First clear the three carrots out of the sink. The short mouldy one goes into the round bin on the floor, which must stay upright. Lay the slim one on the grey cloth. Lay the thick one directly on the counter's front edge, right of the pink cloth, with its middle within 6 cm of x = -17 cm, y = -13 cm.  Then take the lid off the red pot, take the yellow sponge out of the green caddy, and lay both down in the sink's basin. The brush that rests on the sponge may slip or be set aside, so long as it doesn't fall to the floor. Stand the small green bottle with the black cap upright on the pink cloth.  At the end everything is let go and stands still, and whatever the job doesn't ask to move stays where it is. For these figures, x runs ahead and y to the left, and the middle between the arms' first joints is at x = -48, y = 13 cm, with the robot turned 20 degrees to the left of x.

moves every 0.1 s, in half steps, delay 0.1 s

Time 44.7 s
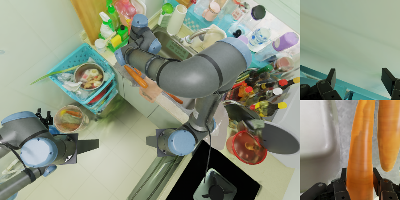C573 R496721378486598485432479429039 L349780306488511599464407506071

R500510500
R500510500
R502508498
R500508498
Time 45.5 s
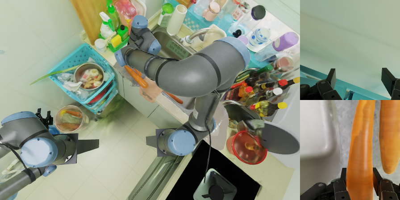C573 R496722378486598485432479429039 L349780306488511599464407506071

hold
R500502500498500500514
R500502500500500500512
R500500500500500500512
R500500500500500500506
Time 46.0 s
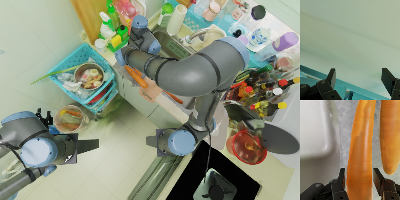C573 R496723378486598485432479429051 L349780306488511599464407506071

R500486500
R500472502
R500472502
R500472502
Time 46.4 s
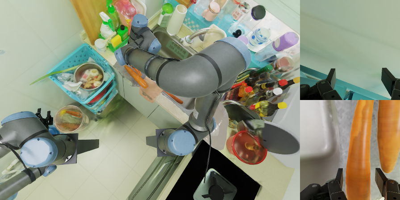C573 R497720378486598484432479429051 L349780306488511599464407506071

R498472500
R498472500
R498472500
R498470500
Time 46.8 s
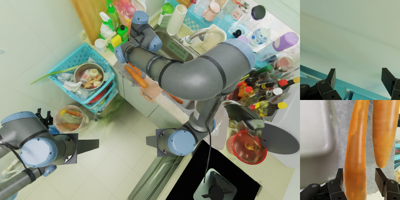C573 R497716378486598484432479429051 L349780306488511599464407506071

R498472502
R498484502
R498494500
R500498500
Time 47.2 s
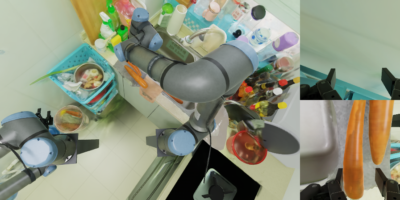C573 R496712378486598484432479429051 L349780306488511599464407506071

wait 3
R514496497504498500500
R553490484510492497500
R607484466517484492500
R657480447523476487500
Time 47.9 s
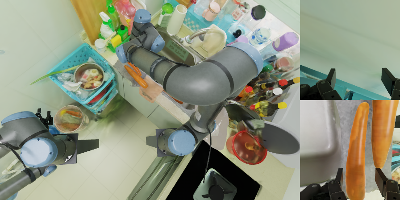C573 R505711375488599489435484426051 L349780306488511599464407506071

R688482430528472483500
R700488414528470481500
R695496407526472479500
R673502409522474480500
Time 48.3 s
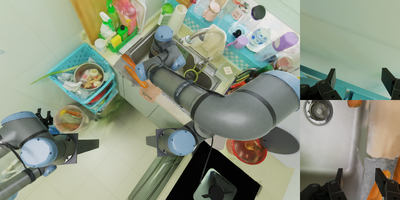C573 R543709359501600507451506413051 L349780306488511599464407506071

R639506423518480482500
R589506448511486487500
R540504476505494493500
R510502495
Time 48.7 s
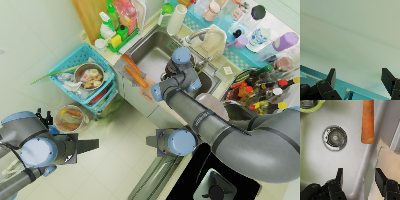C573 R558710350508599514459516410051 L349780306488511599464407506071

hold
hold
hold
R504508500496500500500
R516530500490498503500
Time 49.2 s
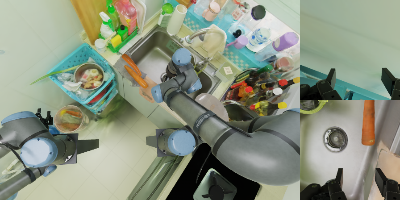C573 R559710350508599513459516410051 L349780306488511599464407506071

R530560499481498506500
R548590497473496511500
R559612492467496516500
R569630483466496522500
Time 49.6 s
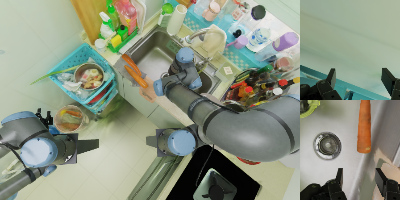C573 R568727349500600496461496408051 L349780306488511599464407506071

R571640472469498527500
R570640462471500533500
R564632455478502535500
R553614454483502532500
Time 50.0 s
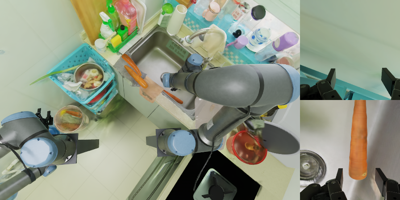C573 R580752342480596479464473411051 L349780306488511599464407506071

R538590460491502525500
R523556475494502517500
R509524489497502508500
R502506498
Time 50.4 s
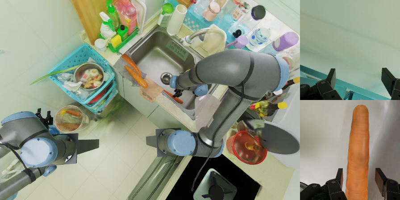C573 R584761337471592476466466412051 L349780306488511599464407506071

hold
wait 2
R496508496500498500500
R493516493500496500500
R491520493500494500500
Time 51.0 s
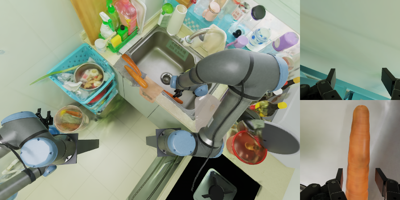C573 R583763337471592475467466412051 L349780306488511599464407506071

R493520493
R493518495
R495516492
R495514494500498500500
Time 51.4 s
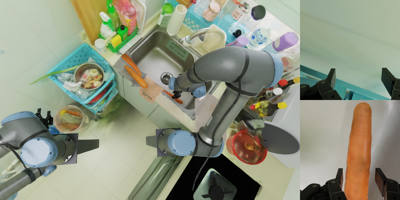C573 R582766336471592475468466411051 L349780306488511599464407506071

R495514494
R496514496
R496512496
R496510496
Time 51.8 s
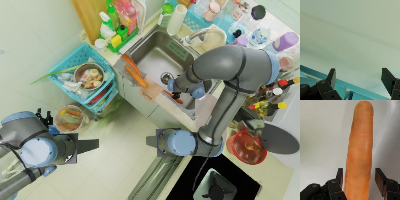C573 R582768335471592475469466411051 L349780306488511599464407506071

R496508496
R498508496
R498508498
R498508498
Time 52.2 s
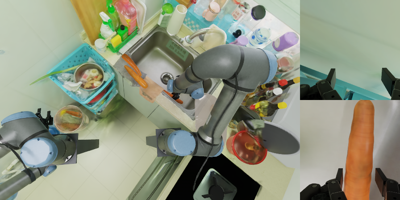C573 R581770335471592475469466411051 L349780306488511599464407506071

R498506498
R498504498
R498504498
R498506498
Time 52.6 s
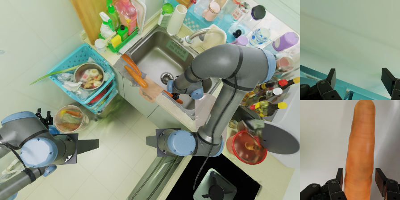C573 R581770334471592475469466411051 L349780306488511599464407506071

R498506498
R498506498
R498506498
R498506498
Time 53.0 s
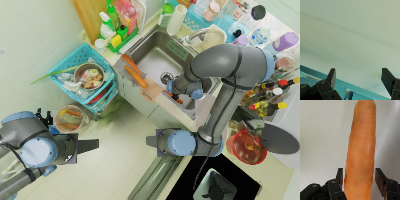C573 R581772334471592475469466411051 L349780306488511599464407506071

R498506498
R498506498
R498506498
R498504498
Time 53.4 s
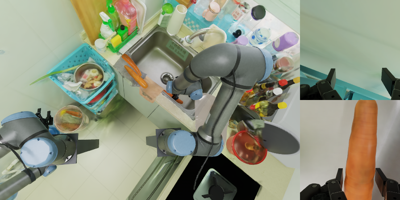C573 R580773334471592475469466411051 L349780306488511599464407506071

hold
hold
hold
hold
R500500500500500500460
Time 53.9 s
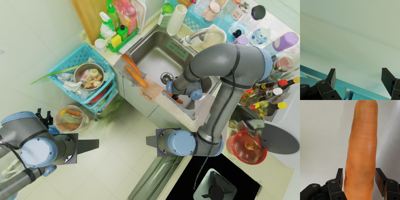C573 R580773334471592475469466411050 L349780306488511599464407506071

R500498500500500500460
R500498500500500500460
R500498500500500500460
R500498502500500500460
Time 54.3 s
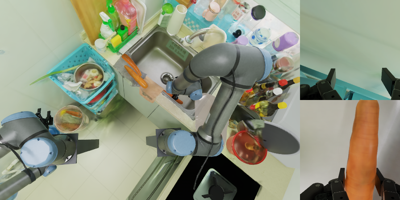C573 R580773334471592475469466411045 L349780306488511599464407506071

R500498502500500500460
R500486502
R500474502
R500478500
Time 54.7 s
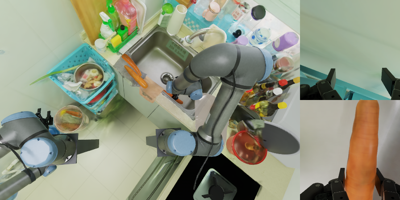C573 R580771334471592475469466411045 L349780306488511599464407506071

R500478498
R500476500
R500478500
R500478500
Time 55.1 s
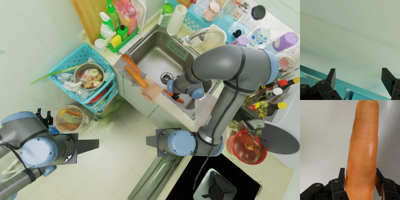C573 R580766334471592475469466411045 L349780306488511599464407506071

R500476498
R500478500
R500490500
hold
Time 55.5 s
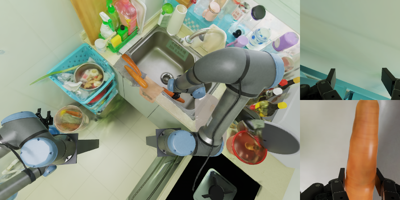C573 R580763334471592475469466411045 L349780306488511599464407506071

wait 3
R499490506502502500490
R494464521506506499490
R488424541510514501490
R482386556514522502490
